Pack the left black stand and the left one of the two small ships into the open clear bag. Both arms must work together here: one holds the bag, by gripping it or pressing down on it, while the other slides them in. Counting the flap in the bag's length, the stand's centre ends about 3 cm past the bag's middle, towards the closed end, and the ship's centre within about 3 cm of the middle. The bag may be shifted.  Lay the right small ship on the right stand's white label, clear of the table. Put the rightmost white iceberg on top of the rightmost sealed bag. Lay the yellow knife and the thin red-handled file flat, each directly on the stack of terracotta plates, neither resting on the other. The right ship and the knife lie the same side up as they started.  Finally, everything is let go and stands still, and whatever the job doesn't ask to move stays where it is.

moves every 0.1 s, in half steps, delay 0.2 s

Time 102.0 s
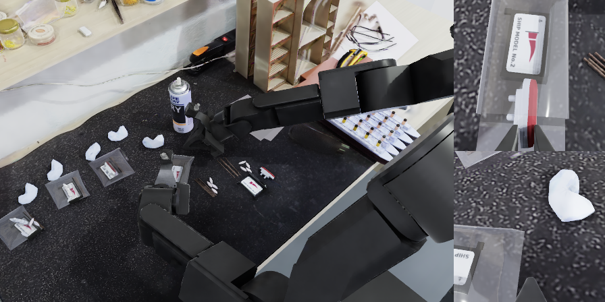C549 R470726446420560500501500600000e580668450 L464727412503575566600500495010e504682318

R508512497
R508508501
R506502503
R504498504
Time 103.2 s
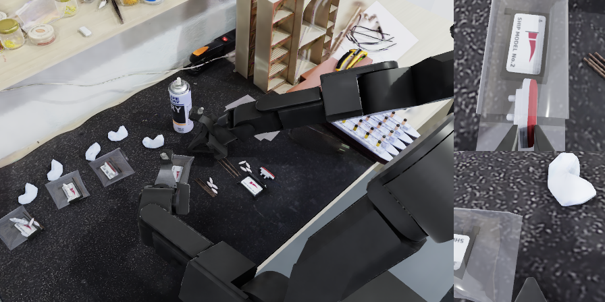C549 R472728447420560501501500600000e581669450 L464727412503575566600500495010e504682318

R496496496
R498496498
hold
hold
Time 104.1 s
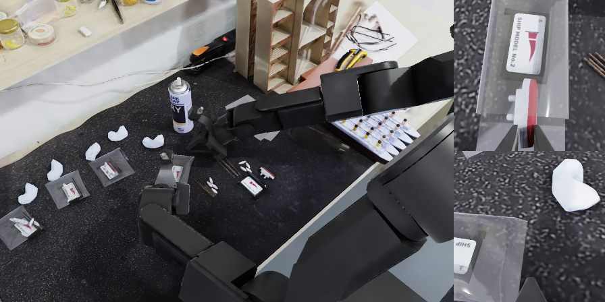C549 R471728446420560500500500600000e581669450 L464727412503575566600500495010e504683319

L504504518508500499500
L503502510504500498510
L502502504500500498510
L502498504502500500507
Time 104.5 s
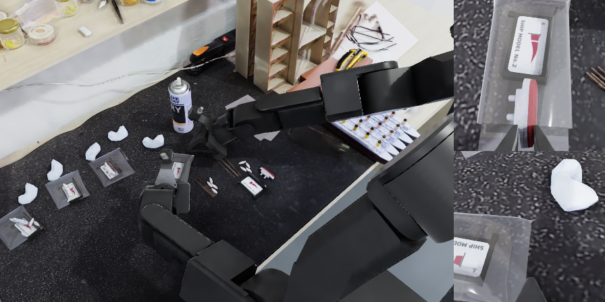C549 R471728446420560501501500600000e581669450 L464728415503571570600500495011e505683320

L504496504
L504498502
L504498502
L505498494510504499500
L503498488518506500500
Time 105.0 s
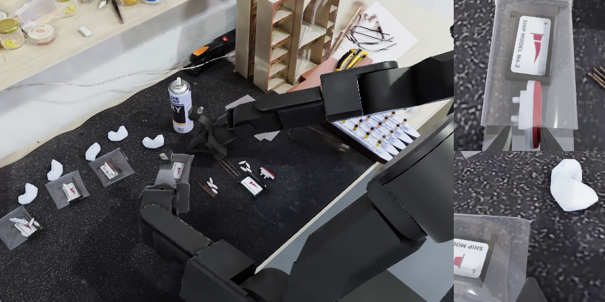C549 R471728446420560501501500600000e581669450 L464728415503571570600500496018e504683320

R497500494 L496506478510502499500
R495498491 L489516465506500499500
R497498494 L489516461510500499500
L488518457508500499500
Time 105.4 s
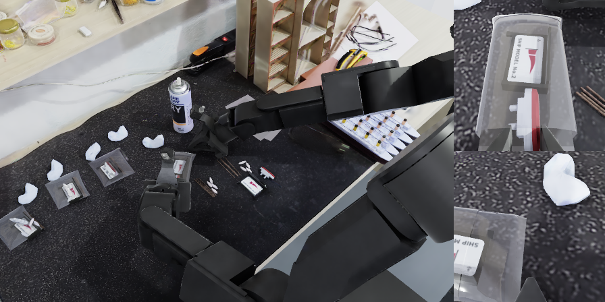C549 R472728448420560501501500600000e582669450 L465725417507560580600500491018e504682319

L489518461
L489522469496498500495
L492520477496498500495
L494520477494498499495
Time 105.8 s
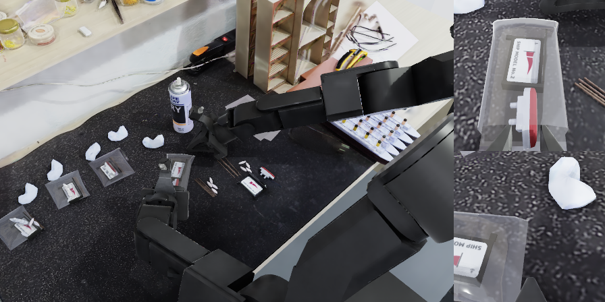C549 R471728447420560501501500600000e581669450 L464726414508554584600501490017e504682317

L494514479494500499495
L496512480496500500495
L492512481496498500495
L490510481496498502495
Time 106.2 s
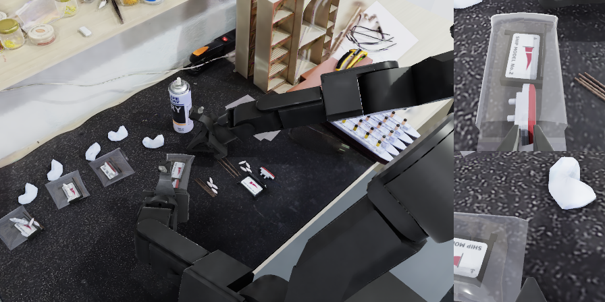C549 R471728447420560501501500600000e581669450 L465727414509555583599500490005e504682317

L493508483
L497506488
L501506494
L500502498498500500507
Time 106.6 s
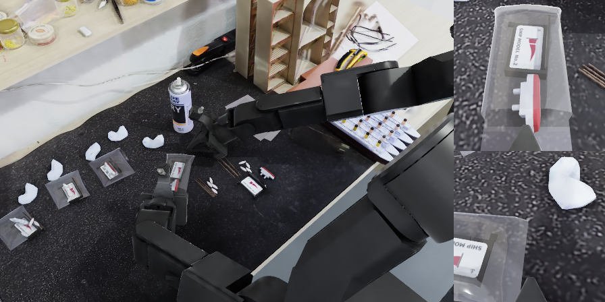C549 R471728447420560501501500600000e581669450 L464728412508556582600500490000e504681316

hold
hold
hold
hold
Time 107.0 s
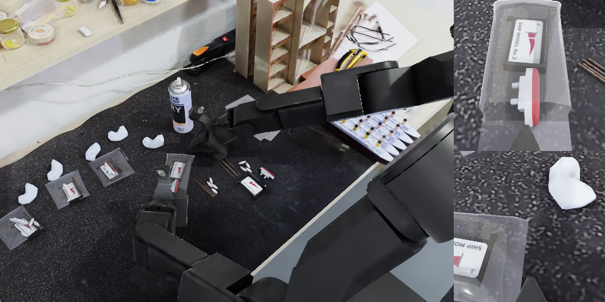C549 R471728447420560501501500600000e581669450 L464728412508557582600500490000e504681316

L502496502
L504494502
L505494511
L505494514
L507494517
L506492523
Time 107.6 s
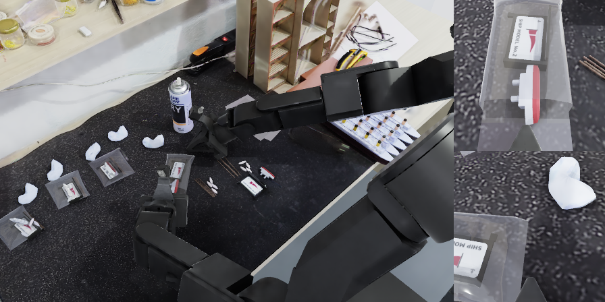C549 R471728447420560501501500600000e581669450 L463729411507558581600500491000e504681316

L506492527
L510494525
L509490531
L507490535
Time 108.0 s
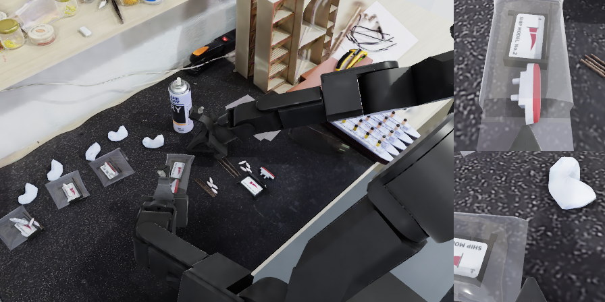C549 R471728447420560501501500600000e581669450 L464730412507558581600500491000e504681316

L507490535
L507492533
L505496529
L505496529
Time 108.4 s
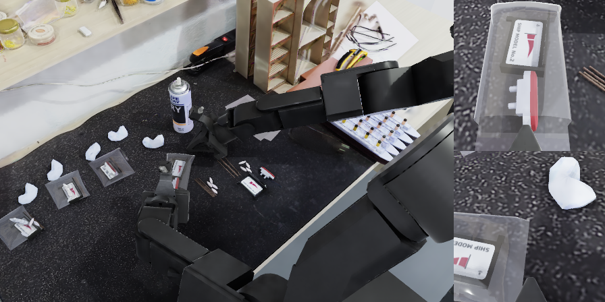C549 R471728447420560501501500600000e581669450 L464729414507558581600500491000e504682318

L506496525
L506498519
L507498517
L507498517
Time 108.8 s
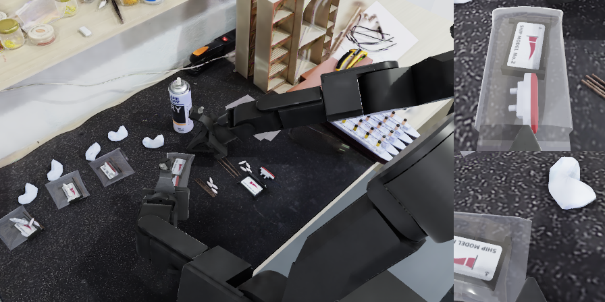C549 R471728447420560501501500600000e581669450 L464728416507558581600500491000e503682319

L507498517
L507498515
L507498513
L507498511
L505498509
R498500496 L504498504
